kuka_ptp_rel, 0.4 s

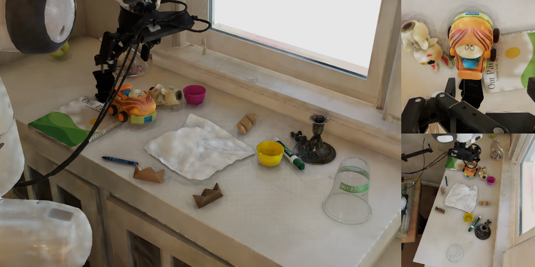R joints 19 -3 -13 -115 17 120 -67, 568 120 155, 11 28 -95, -92 40 1, 88. Camera -409 -484 696, 77 33 -54, 40 -92 0

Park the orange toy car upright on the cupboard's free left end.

PTP_REL {A1 1.32, A2 10.53, A3 -0.09, A4 9.04, A5 -2.86, A6 -5.62, A7 3.06}
